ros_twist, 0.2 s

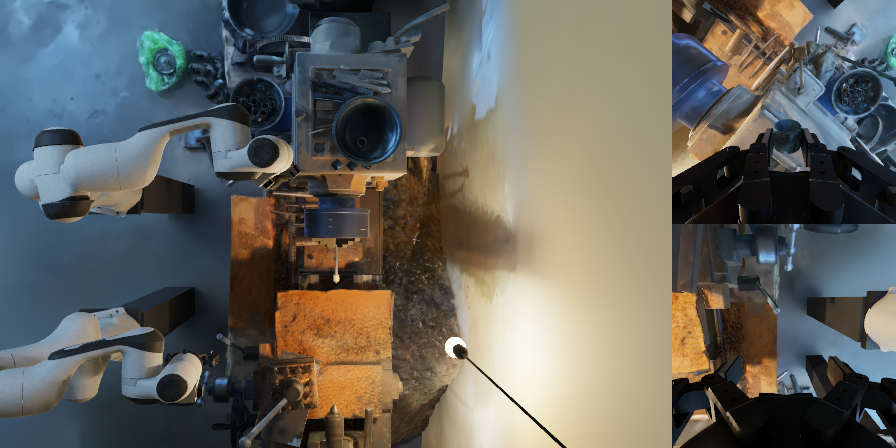R 321 -253 309, -5 1 -100, -100 1 5, 85. L 591 324 388, 10 8 -99, -67 74 -1, 27. Camera 689 141 1981, 3 0 -100, 100 1 3

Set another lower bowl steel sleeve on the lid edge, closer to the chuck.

right_twist: {linear: {x: 0.000, y: 0.000, z: 0.000}, angular: {x: 0.00, y: 0.00, z: 0.00}}
right_gripper: {position: 0.085}
left_twist: {linear: {x: 0.092, y: -0.011, z: -0.021}, angular: {x: 0.03, y: 0.02, z: -0.06}}
left_gripper: {position: 0.000}
